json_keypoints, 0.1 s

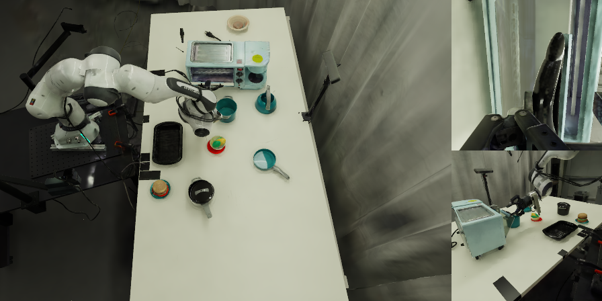R 670 25 161, 32 91 -27, 10 25 96, 60. Camera 474 -960 1403, 12 43 -89, 96 -29 -1
{"arm": {"points": [631.8, -83.7, 193.3, 666.5, 15.3, 122.6, 674.3, 35.2, 199.8]}}

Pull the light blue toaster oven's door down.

{"arm": {"points": [630.1, -86.8, 179.4, 664.4, 2.2, 96.3, 675.7, 30.8, 170.0]}}
